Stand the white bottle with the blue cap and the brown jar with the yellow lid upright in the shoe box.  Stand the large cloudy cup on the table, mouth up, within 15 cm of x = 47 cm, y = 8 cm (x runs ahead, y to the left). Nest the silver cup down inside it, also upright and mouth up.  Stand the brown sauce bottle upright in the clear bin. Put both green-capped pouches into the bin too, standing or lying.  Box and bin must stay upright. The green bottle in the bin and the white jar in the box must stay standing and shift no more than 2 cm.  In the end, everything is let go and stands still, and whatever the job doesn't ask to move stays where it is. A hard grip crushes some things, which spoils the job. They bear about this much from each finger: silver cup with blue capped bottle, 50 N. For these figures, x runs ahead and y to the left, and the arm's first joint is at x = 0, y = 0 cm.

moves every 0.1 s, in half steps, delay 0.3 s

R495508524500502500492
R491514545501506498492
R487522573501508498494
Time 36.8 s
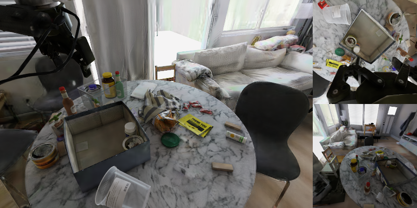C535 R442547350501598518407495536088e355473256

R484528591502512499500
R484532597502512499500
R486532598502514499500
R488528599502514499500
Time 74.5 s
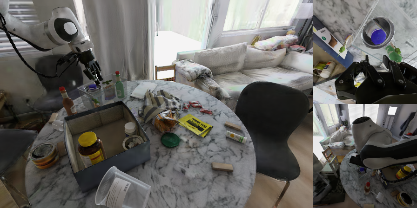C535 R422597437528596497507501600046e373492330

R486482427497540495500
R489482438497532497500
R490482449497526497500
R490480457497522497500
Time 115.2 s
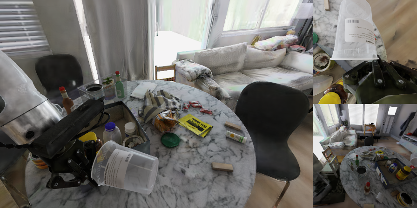C535 R462596299545588486469500405006e354472257

R485496494
R493494496
R497496497
hold
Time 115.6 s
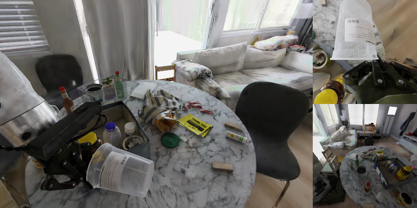C535 R459597298543589484469498405006e353473256

hold
R504502501
R504502501
R504502501
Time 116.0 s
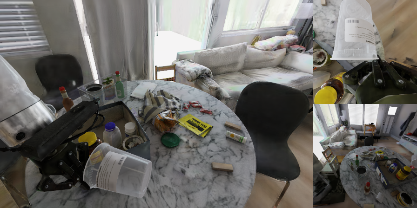C535 R458596298542589485469499405006e351474253

R504502501
R504502501
R504502501
R504502501
R504502501
R504502501
R504500501
R506498502
R504498501
hold
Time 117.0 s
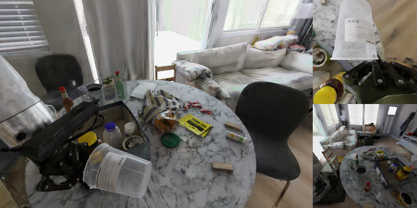C535 R457597298542589485469498405006e351474253

hold
hold
hold
R496490520501500502495
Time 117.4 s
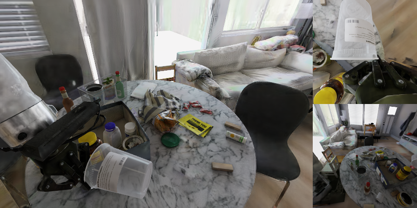C535 R458596298542589485469498405006e351474254

R491478537503502505495
R482454570505502512495
R476436591506500516494
R469420606507498519495
R466416611506498521495
R463426598505498518495
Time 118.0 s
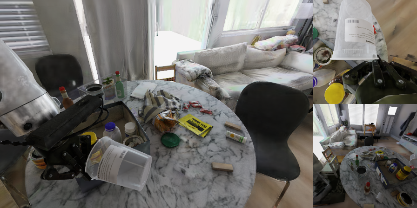C535 R456594305538591486467500406006e353474253

R463438583505498518495
R463448570504500516495
R461458564506500523495
R460462565508500529495
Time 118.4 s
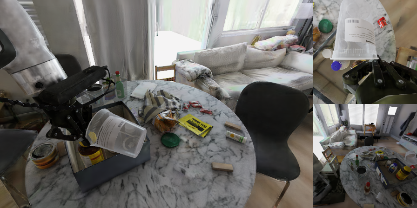C535 R451583323529595491466501406006e356474251

R458466567511502534495
R458470567512502539495
R456476564513502541495
R454480564513502541495
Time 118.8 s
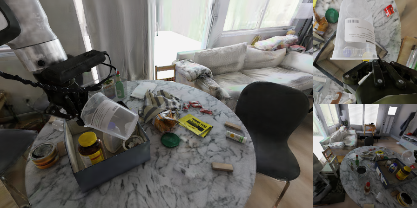C535 R444577335518598497465503406006e359474251

R450484563515502542495
R448484564515502542495
R446486563515500542495
R446486563515500542495
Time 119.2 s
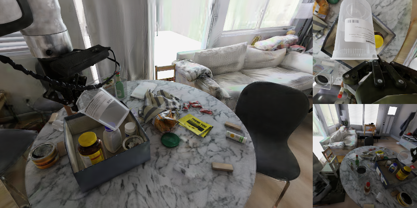C535 R435573347497600505461504408006e365473254

R447486562515500540495
R447486562515500540495
R447484562515500540495
R446484563515502540495
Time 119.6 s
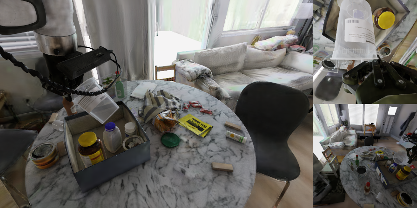C535 R426571358476596515458504409006e370472258

R448484564515502540495
R448486564515500540495
R449486562517500540495
R450486563518500539495
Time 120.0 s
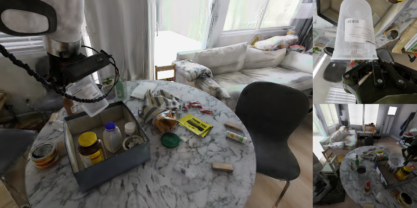C535 R415569370457587525455503411006e374471264

R450488565517500536495
R450488565515500534495
R450490565515500534495
R452498563517502536495
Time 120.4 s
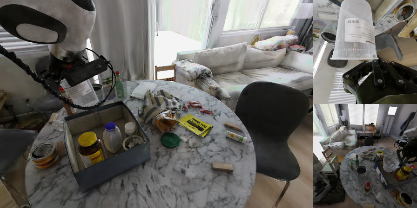C535 R405567381441573533452501412006e376471272

R455506560520502539495
R471534542516500532495
R486560527511500520495
R500582513505498510495
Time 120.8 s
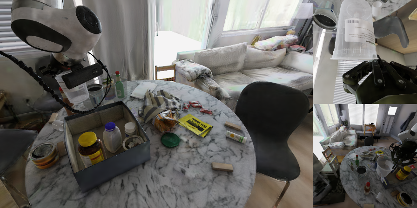C535 R395565392429558540450499413006e377471281

R507592504505498504495
R509594498
R512594495
R512594493
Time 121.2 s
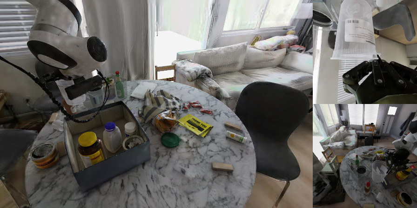C535 R391573397424547544449497414006e377473294

R513586491
R512562493
R512550495
R511540497
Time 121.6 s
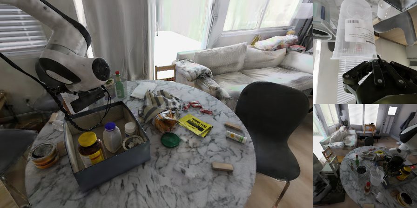C535 R391588397424547544449498414006e376477306

R511530497
R510526495
R510522493
R509518492
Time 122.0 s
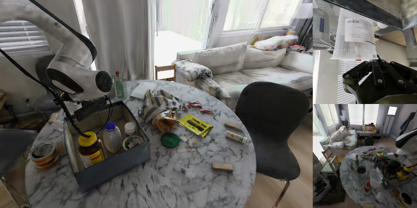C535 R391597397424548544449497414006e376481314

R508512494
R508510494
R508510494
R508510494
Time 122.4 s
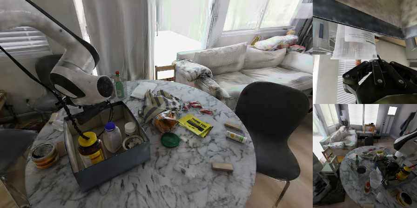C535 R391602396424548543449497414006e377483317

R509512492
R508506494
R508500494
R510500495
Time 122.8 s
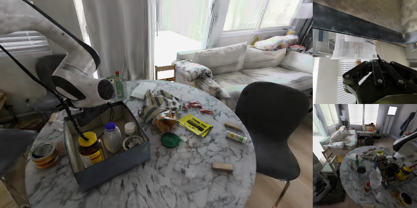C535 R391604396424548543449497414006e377484319

R508500494
R508500494
R508500494
R508500494
R506498495
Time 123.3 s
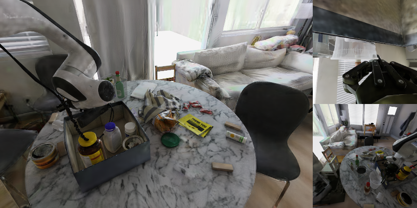C535 R391605396423547544450498414006e377485320

R503498497
hold
hold
hold
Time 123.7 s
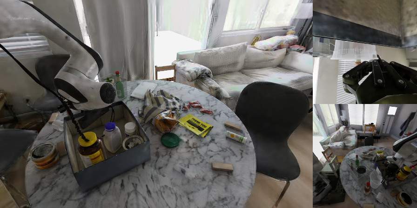C535 R392605396423546544449499414006e378485320

hold
hold
hold
hold
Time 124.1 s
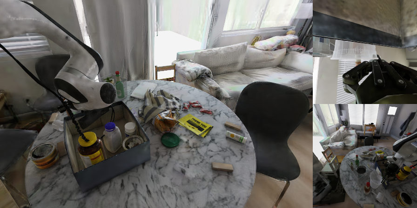C535 R392605396423546544450499414006e378485320

R501498498498500499530
R501498498498500499530
R501496498498500499529
R499496498498500499518
R499470496498500499509
R498446493
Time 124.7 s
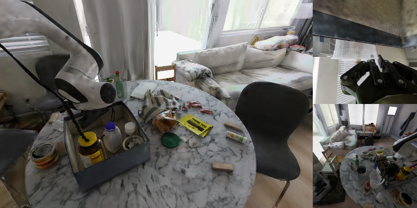C535 R392605396423546544450499414022e378485320

R501432502492506498500
R503426511487516494500
R506442521478526489500
R503460524470534487500
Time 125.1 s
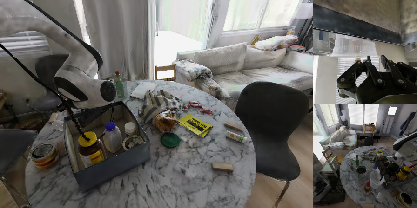C535 R392602396423546543450498413036e378484318

R500474527467538486500
R502484530465540486500
R506490537463542485500
R508494544463542485500
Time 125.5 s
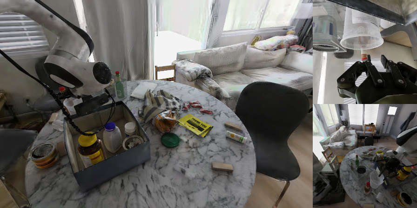C535 R395594401430555546441492420036e376479309

R510498551463542485500
R515500556465542486500
R519502558465542484505
R521504556463542483505
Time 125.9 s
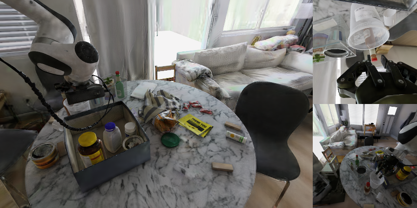C535 R397593407444568547426484435036e373476303

R522506554463542483500
R523510557463542483500
R524514559464544481500
R526518562462544481500
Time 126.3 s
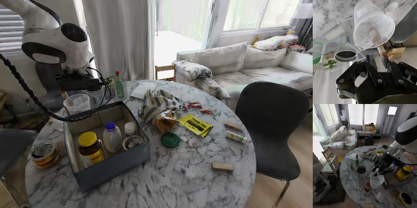C535 R399592414457579544415480452041e371475303

R525520564462544481500
R529518565464542479500
R531518565464542479500
R530518563464542481500
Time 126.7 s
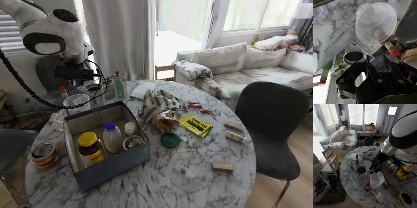C535 R401591422472590534405480476041e368477309

R527516558463540483500
R526514553467536484500
R523514548471530485500
R517512534481520488500
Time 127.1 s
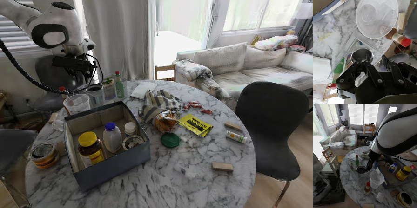C535 R404592430486596522401486499041e364482318

R514510529482516489500
R512508524484516491500
R510506524484516491500
R509506526484516491500
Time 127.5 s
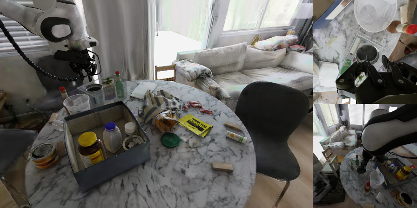C535 R406593436493599512401491513041e360488327

R509506526484516491500
R510508524486514492500
R509508519490510493500
R507508512492506493500
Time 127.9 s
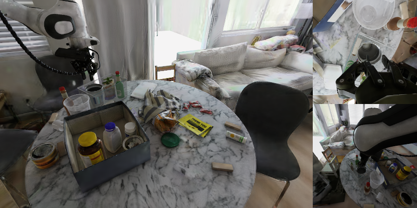C535 R407593438496600505402495521041e359492331

R504508507495504494500
R503506505495504496500
R501504502
R501504502
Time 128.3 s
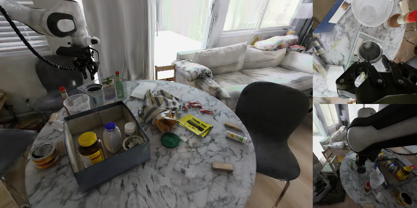C535 R408593440499600501403498525041e359495335

R501502502
hold
hold
hold
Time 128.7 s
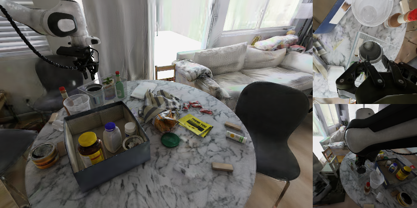C535 R408593441500600500403500526041e358497336

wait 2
R500516500
R501534502
R503558505
R504576509
R502584513
